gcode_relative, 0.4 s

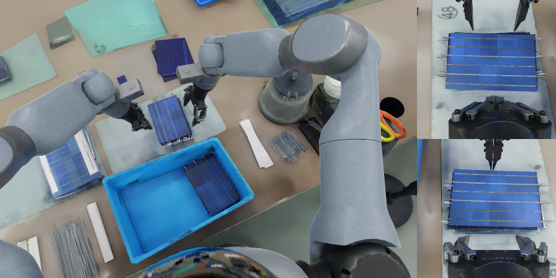R 561 -150 28, 1 31 -95, 100 -4 0, 81. L 567 -12 32, -2 -30 -95, -100 4 1, 2. Camera 91 -20 944, 36 -16 -92, -39 -92 0

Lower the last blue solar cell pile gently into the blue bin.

T1 G91 G1 X0.3 Y17.7 Z-3.3 A0.5 B0.0 C0.3 S80.0
T2 G91 G1 X-1.1 Y-17.2 Z-2.8 A-0.8 B-0.2 C-0.8 S2.0
